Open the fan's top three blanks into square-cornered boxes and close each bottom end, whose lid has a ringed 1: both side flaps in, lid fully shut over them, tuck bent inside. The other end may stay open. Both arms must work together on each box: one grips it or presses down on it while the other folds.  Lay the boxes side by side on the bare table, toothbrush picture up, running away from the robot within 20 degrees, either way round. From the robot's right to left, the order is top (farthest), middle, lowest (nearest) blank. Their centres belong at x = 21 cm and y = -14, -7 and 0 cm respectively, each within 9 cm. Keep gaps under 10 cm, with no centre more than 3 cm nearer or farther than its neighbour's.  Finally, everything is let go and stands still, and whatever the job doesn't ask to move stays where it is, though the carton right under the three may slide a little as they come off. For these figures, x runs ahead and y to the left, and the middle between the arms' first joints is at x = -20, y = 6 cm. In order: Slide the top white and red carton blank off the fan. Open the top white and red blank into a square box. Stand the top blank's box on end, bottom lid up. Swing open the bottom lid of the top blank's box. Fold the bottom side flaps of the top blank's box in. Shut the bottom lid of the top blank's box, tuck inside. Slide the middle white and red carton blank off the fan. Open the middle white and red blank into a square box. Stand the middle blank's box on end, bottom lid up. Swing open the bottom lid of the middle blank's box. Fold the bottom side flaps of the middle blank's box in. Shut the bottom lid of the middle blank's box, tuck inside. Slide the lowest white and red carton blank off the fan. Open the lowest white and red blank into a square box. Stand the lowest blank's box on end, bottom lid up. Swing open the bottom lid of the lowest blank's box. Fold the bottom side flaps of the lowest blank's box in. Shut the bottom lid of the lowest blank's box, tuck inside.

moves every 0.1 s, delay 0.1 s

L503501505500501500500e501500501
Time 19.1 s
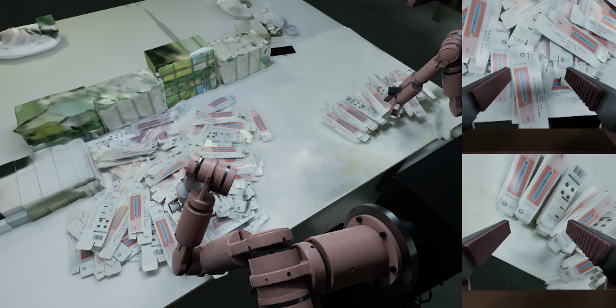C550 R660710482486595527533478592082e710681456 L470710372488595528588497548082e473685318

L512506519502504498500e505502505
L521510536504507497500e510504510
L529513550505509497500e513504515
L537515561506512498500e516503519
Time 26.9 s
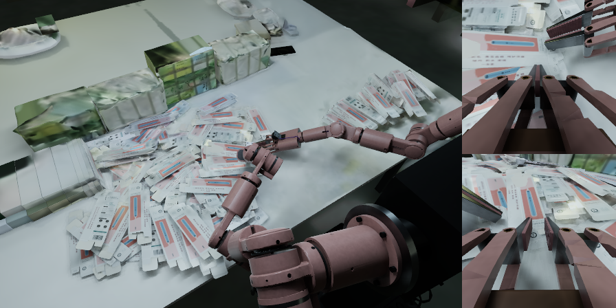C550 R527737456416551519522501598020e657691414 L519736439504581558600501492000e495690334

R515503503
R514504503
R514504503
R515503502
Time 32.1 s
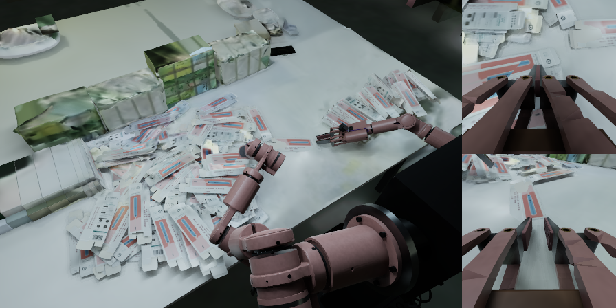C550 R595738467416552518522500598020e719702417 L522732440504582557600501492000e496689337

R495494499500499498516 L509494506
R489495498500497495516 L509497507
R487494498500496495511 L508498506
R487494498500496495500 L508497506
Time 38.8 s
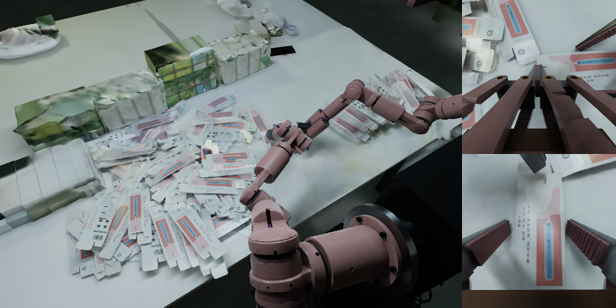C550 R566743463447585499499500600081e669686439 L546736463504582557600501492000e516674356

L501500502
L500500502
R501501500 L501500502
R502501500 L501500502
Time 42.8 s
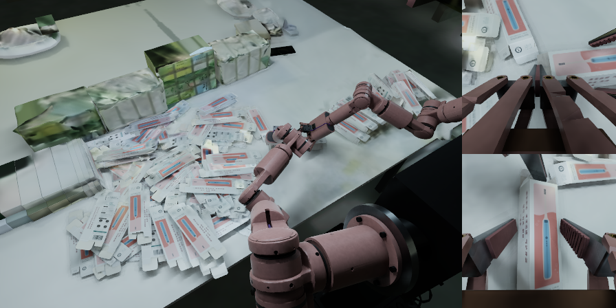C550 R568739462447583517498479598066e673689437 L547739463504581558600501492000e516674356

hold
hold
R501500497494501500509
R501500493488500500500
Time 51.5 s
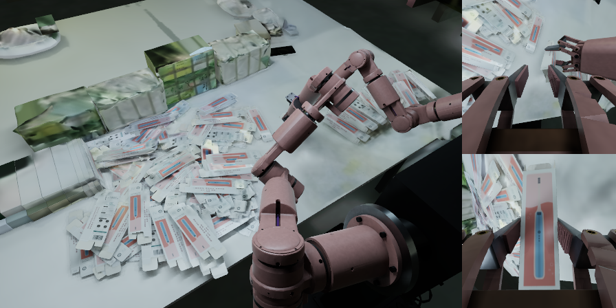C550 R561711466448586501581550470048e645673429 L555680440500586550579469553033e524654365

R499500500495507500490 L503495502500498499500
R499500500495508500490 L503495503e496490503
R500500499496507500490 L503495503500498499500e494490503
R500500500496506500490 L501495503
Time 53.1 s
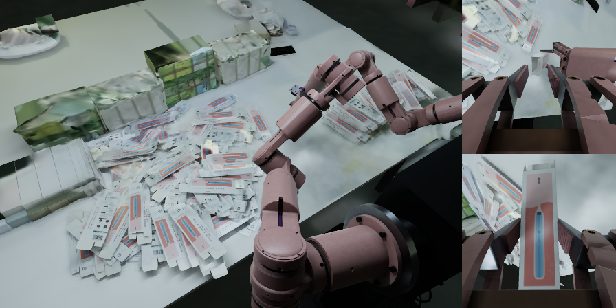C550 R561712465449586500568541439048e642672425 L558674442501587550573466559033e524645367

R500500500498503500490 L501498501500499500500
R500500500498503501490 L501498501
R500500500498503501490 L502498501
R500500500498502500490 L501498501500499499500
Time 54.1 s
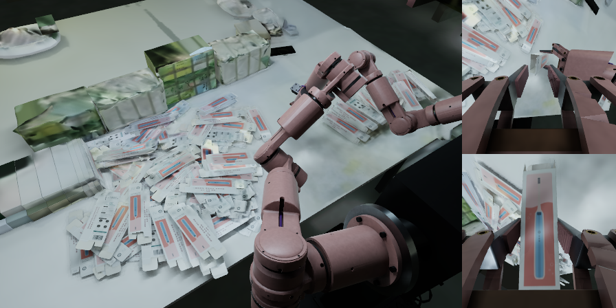C550 R561712465448586500564539434048e641672424 L560674443504585552572462557031e523648367

L499515500505503496500
L499515499505503496500
L498514499505503497500
L499514503506504495491
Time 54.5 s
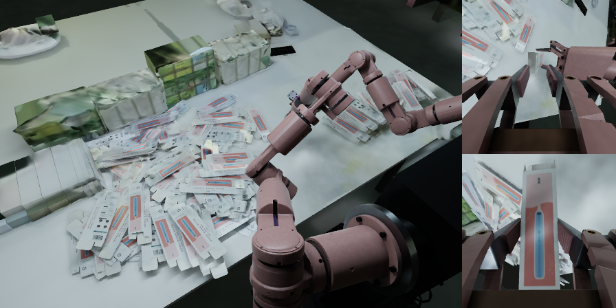C550 R561712465448586500564539434048e641672424 L559679443510581558573454551029e518658363

L500513506508504492491
L499513505507504492495
L499511503503502497493
L499507503500500500493
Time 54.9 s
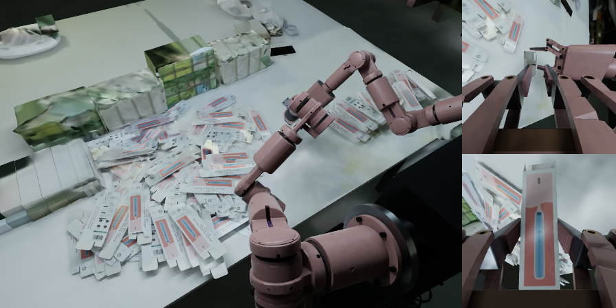C550 R561712465448586500564539434048e641672424 L559684446520573565571443542019e512668359

L501502502500500500482
L500500500500500500486
hold
hold
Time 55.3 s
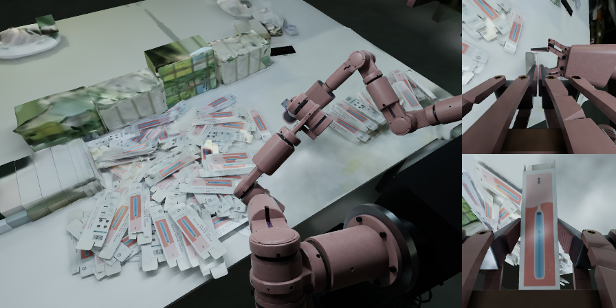C550 R561712465448586500564539434048e641672424 L559685446520573565571444542002e511671357

L501500501506502494500
L502499501511505489500
L500503500511506488499
L500503501512506488499
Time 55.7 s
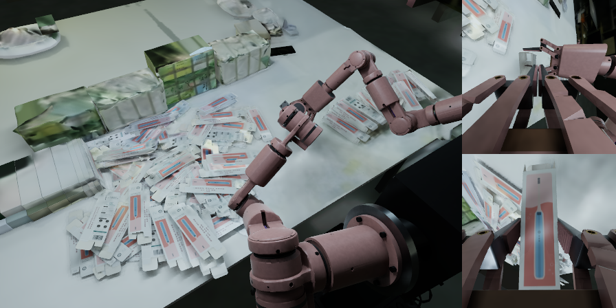C550 R561711465448586500565539434048e641672424 L561683447536557574565428525002e506681348

L501503501512506488499
L500504501511507488499
L500503502512507488499
L500504502512506488500
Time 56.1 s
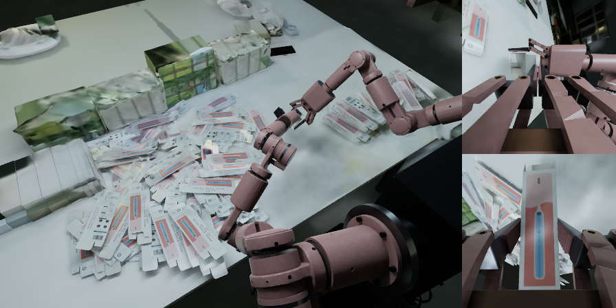C550 R561711465448586500564539434048e641672424 L562683448552537577554416504002e500690336

L499506501511506488500
L499504503511506488500
L498505504511505489500
L504504500510507490500
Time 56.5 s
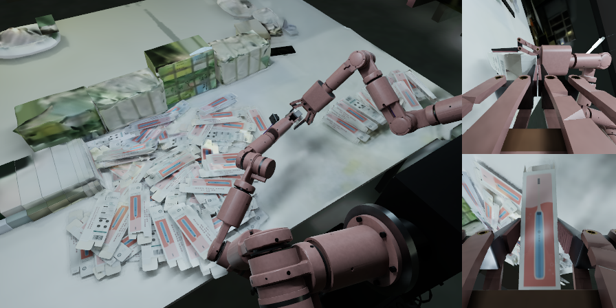C550 R561711465448586500564538433048e641672424 L563683449564511576536409483001e491692327

L500503502506504493500e467479505
L493511505502501495500
L500502502505503493500
L501497502509505489500e554526498
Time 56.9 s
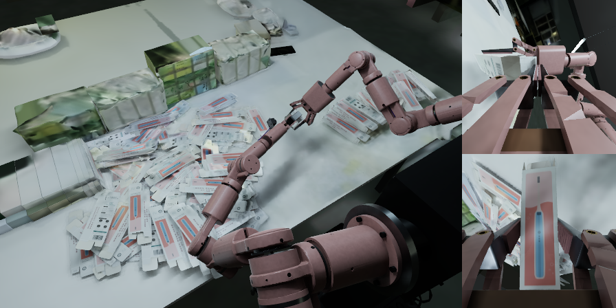C550 R561712465449586500564538434048e641672424 L563685450569499572528408472001e486689328

L497498502506502493514
L494495501500498496509
L496500495497498503509
L494501494495497506500
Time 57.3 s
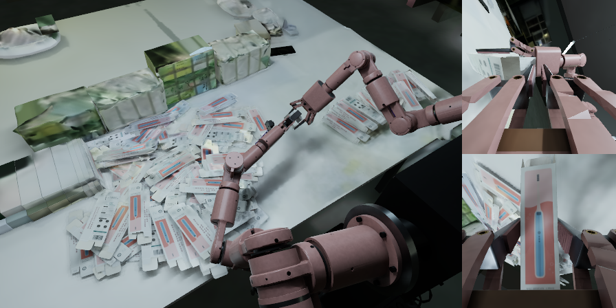C550 R561712465448586500564538433048e641672424 L561684450569493572521407470010e491693326

L494501493495498506500
L497504492496499506500e466481499
L498502495498499504500e481488500
L497500496497498504515
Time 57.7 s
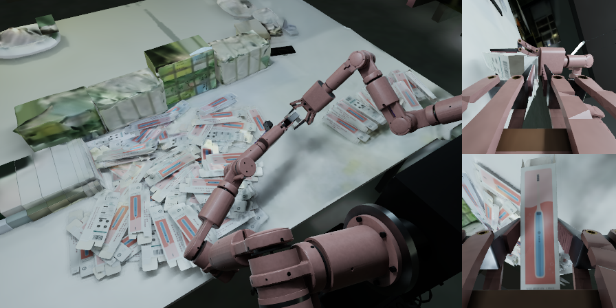C550 R561712465448586500564538433048e641672424 L560685447567502574528407477012e480688325

L497499496495497505515
L497498495497498507509
L498497496496498504500
L497498497496497504500
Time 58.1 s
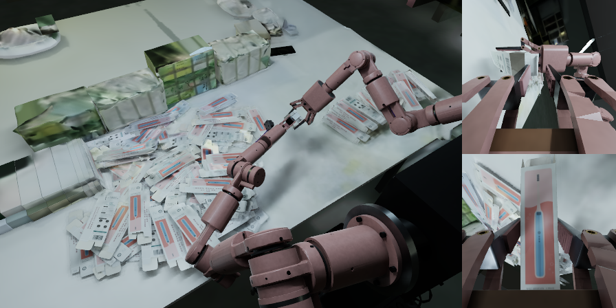C550 R561712465448586500564538433048e641672424 L559685445564513576537408485026e482690323

L498498498498498503500
L499499498497498503511
L498498498496498504511
L499498498496498504507
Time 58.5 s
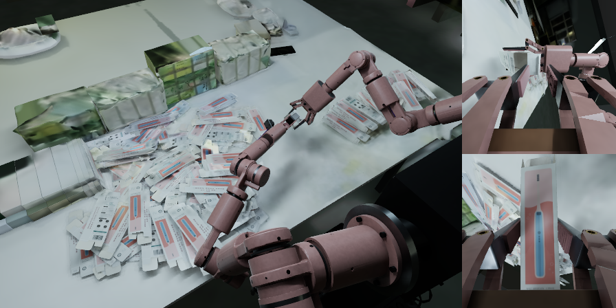C550 R561712465448586500564538433048e641672424 L558685444560521577542409492035e487693323

L499498498496498504500
L499498498497498503500
L499498499498498503500
L500498499
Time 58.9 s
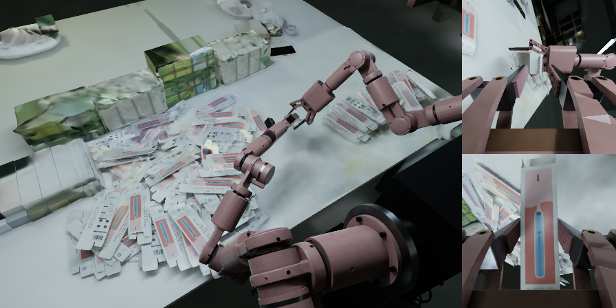C550 R561712465448586500564538433048e641672424 L557685444556528578547412498036e489693326

L499498499497499503511
L498499498494497506511
L499497499495497506507
L500498499495497505500
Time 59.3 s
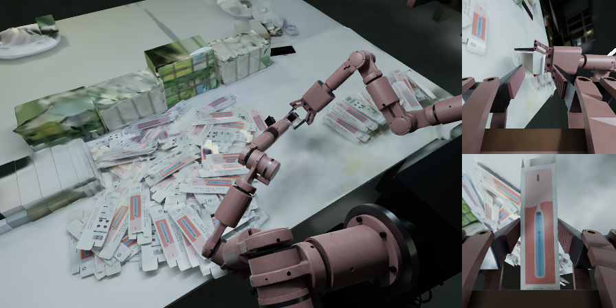C550 R561712465448586500564538433048e641672424 L556685443551537577552415507046e491691330

L500497499496498504500
L500498499493497507509
L499499499489494511509
L500498500488494513514
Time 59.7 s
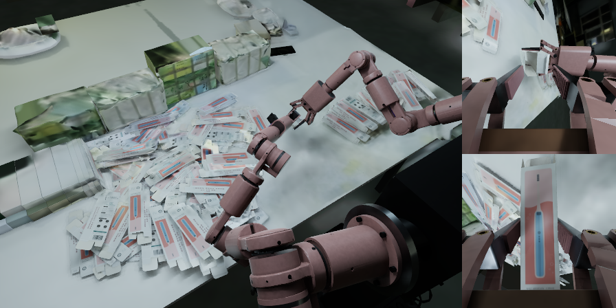C550 R561712465448586500564538433048e641672424 L555685442541553575560423521053e494685340

L500498501488494512510
L501495501502510523506
L501496501514528534500
L499499501516532535500
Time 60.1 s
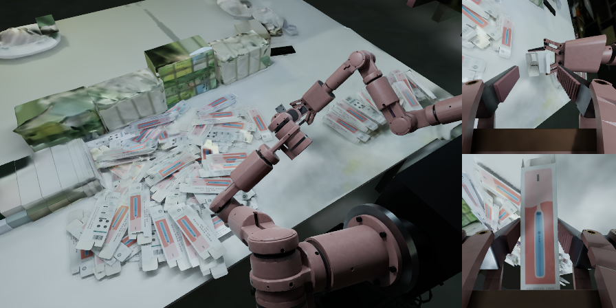C550 R561712465448586500564538433048e641672424 L556684442531564571586449509062e493672351

L498500500515532535500
L497500500515531536500e484482502
L498499501516531536500e490487502
L500500500515531535500
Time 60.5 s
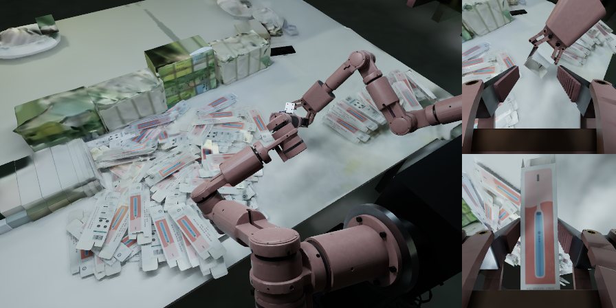C550 R561712465448586500564538433048e641672424 L556684442531563571590505456062e484663352

L499500500515531535500
L498500500508517519500e495494500
L497500500501503504500e504507499
hold
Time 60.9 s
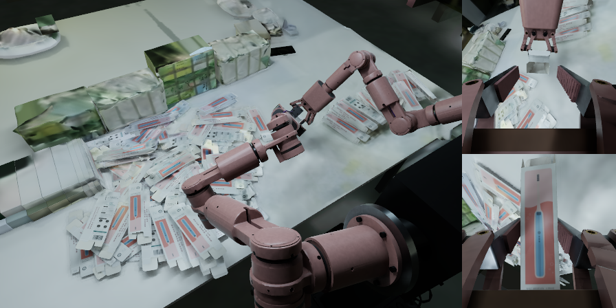C550 R561712465448586500564538433048e641672424 L555684442530564571568537437062e480658352

hold
hold
L501505504501501501500
L501510507501501502500
L500512507500501503500e514518499
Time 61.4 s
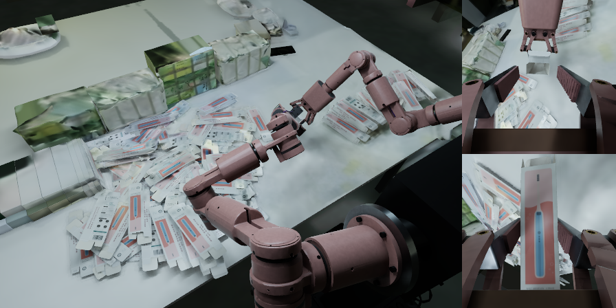C550 R561712465448586500564538433048e641672424 L555686444530564571567539437062e482661352

L501512507500502503500e517522498
L503512506501502501500
L501509505501501501500
L501509506497499504500
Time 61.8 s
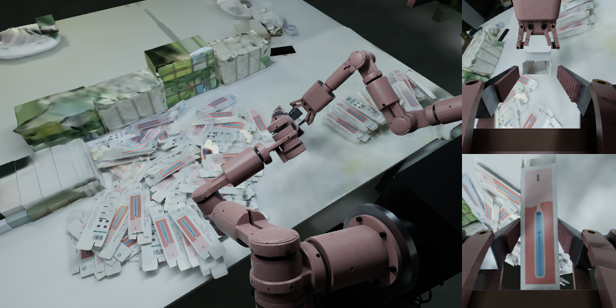C550 R561712465448586500564538433048e641672424 L556691447529564571565542436062e487666352

L503510509495497506500e528501513
L502504507497498503500e525509507
L502499499499500500482
L500497496500500500482
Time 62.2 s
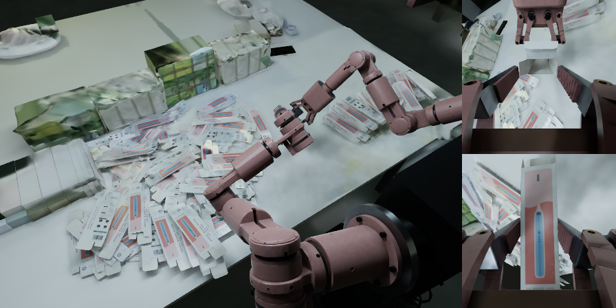C550 R562712465449586499565538434048e642672424 L555693449523568569564542436058e493667355

L500497497500500500470
L500498497500500500479e507508498
L500499498498499502472e513504502
L501501499496498503483
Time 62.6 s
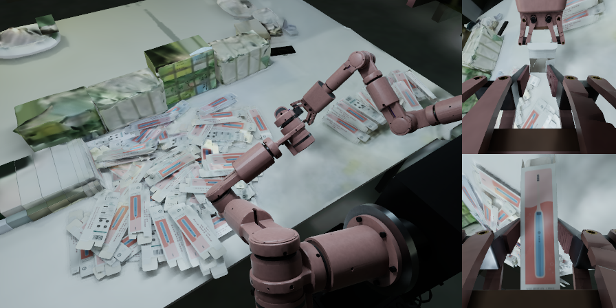C550 R562713466449586500564538433048e642672424 L556692448522570568564542436022e496667355

R499499499 L502502502495497504489
L501504503495496506500
L502504505497498504500
L502504506e511505500
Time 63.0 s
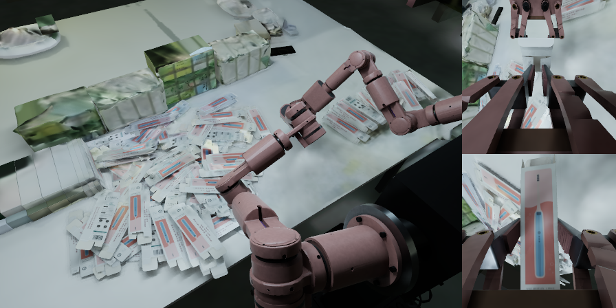C550 R561712466448586500564538433048e641672424 L556694449515576564564542436012e501665359

L501503503e509509497
L502502501
L500496497501501499500
L499491493
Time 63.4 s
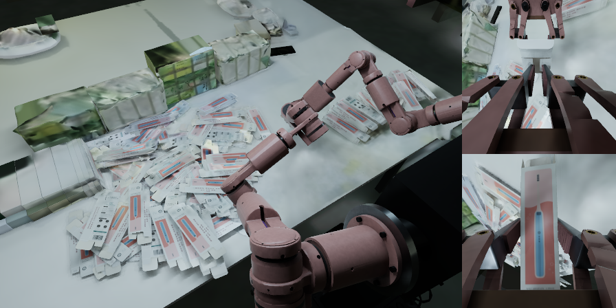C550 R561712466449586500564538433048e642672424 L557694449515575564564542435012e504665359

L498490492
L498489492
L498490493e502504498
L500490494e506501501
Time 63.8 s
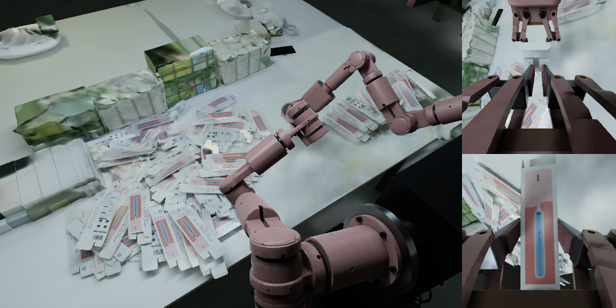C550 R561712466448586500564538433048e641672424 L555690446515575564564542436012e503665359

L502489494499499501500
L502488494498499502500
L502486494498499502500
L501489495
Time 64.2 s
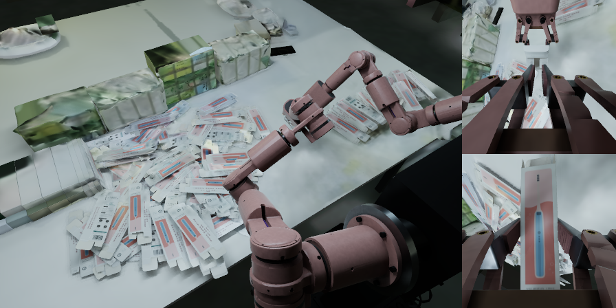C550 R561712466448586500564538433048e641672424 L556685442513577562564542435012e506662361

L506491501499499501500
L509492504498499502500
L511491505499499502500
L511491506499499502500
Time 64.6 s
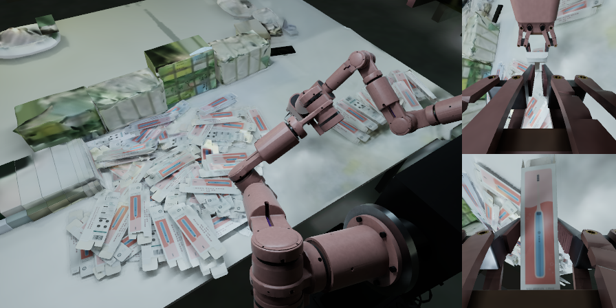C550 R561712466448586500564538433048e641672424 L559682443510579561564542436012e511657364

L510491505498499502500
L510491505e520488505
L507494504499500501500e515495502
L507500505
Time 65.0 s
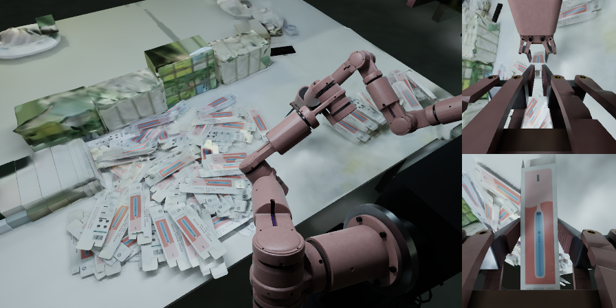C550 R561712466448586500564538433048e641672424 L563679445508580559564541435012e517652366

L508502509
L508503510499499501500
L508503510
L507501508
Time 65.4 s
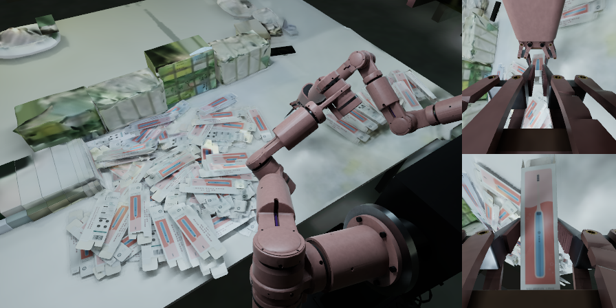C550 R561712466448586500564538433048e641672424 L566680450506581558564541435012e521650367

L504505508
L503508509
L503509508
L503510508
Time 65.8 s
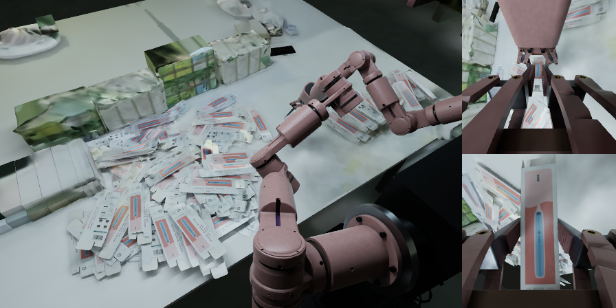C550 R561712466448586500564538433048e641672424 L568683453506581558565541436012e523649367

L502506506
L498506502
L495509500
L493504495
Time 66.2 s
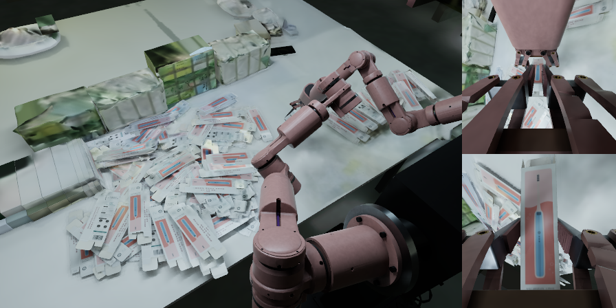C550 R561712466448586500564538433048e641672424 L568686455506581558565541436012e523650367

L493497491
L493495490
L495497493
L494500494501501499500
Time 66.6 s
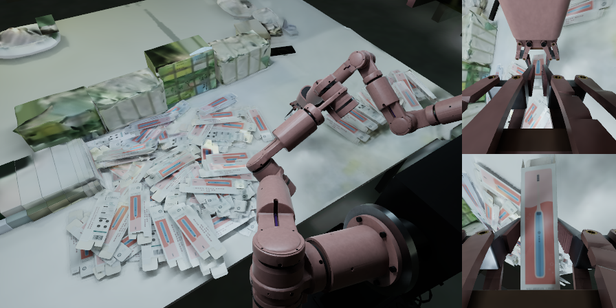C550 R561712466448586500564538433048e641672424 L565685451506581558564541436012e519653366

L491501492502502498500
L494502495
L494504496504502497500
L492504495507504494500
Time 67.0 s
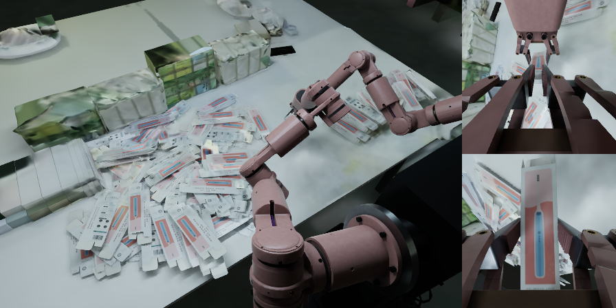C550 R561712466448586500564538433048e641672424 L563685449511578562564542436012e513659363

L491510496507505492500
L492512499508505491500
L493513500507505492500
L495513502506505493500
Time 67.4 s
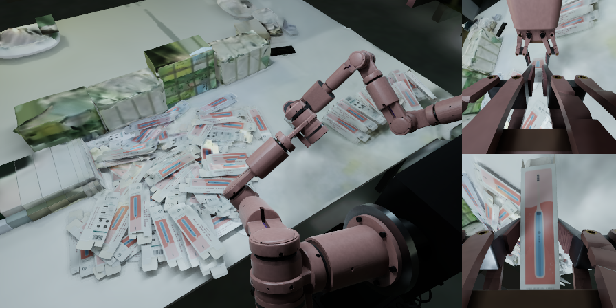C550 R561712466448586500564538433048e641672424 L560689448526567569564542435012e504671356

L497511504503502497500
L499510504
L502506504
L501504504
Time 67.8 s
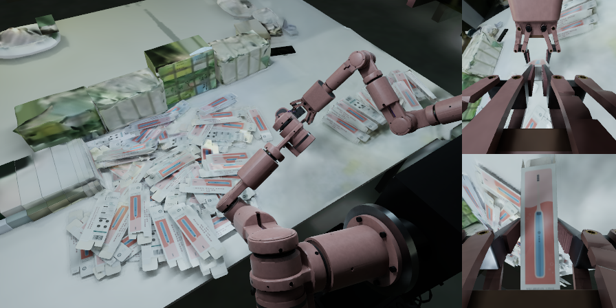C550 R562712467449586501563538433048e642672424 L559692450529564571564542436012e501676352

L499498498499500500513
R499499498 L497492492499499501513
R499499498 L497489492499499502509
L498490492
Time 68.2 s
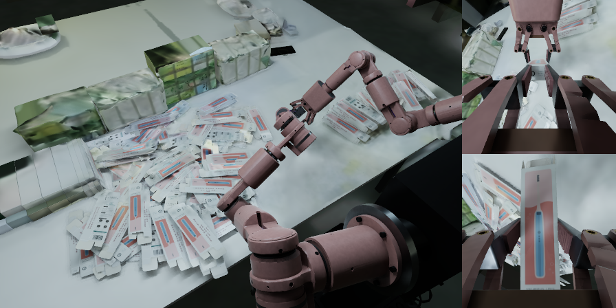C550 R561712466448586500564538434048e641672424 L558690448527566570564542436023e501675352

L499493495
L499493495499499501527
L499490493499499501527
L499488492500500501517
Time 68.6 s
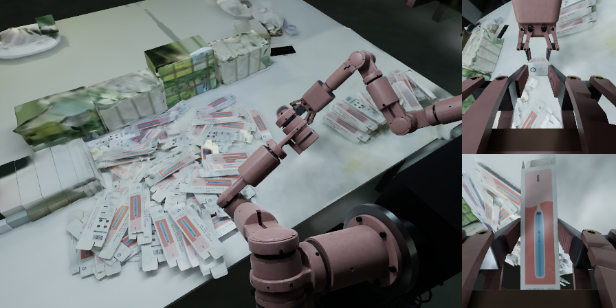C550 R561712466448586500564538434048e641672424 L557687446526567569564542436048e501673354

L499489492499500501500
L499489493
L499488493499499501500
L499491494
